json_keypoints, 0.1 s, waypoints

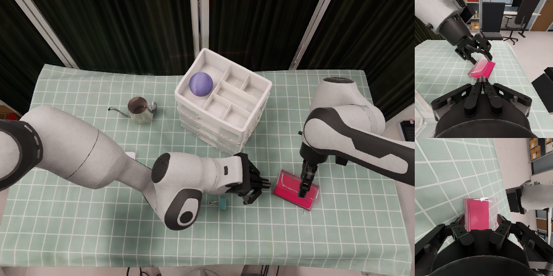R 357 -348 40, -59 7 -80, -73 36 58, 79. L 353 -227 75, 2 -82 -58, -100 -3 1, 1. Camera 175 -64 878, 37 0 -93, 1 -100 0
{"right": {"points": [428.5, -356.8, 135.9, 393.5, -365.8, 11.2, 321.0, -330.2, 68.2]}, "left": {"points": [350.3, -128.6, 144.4, 342.0, -226.9, 75.3, 363.3, -226.3, 75.1]}}

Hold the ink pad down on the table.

{"right": {"points": [452.5, -368.5, 124.7, 397.9, -366.3, 9.0, 340.8, -337.3, 70.7]}, "left": {"points": [350.5, -128.4, 144.0, 342.5, -226.9, 75.3, 362.7, -226.4, 75.2]}}
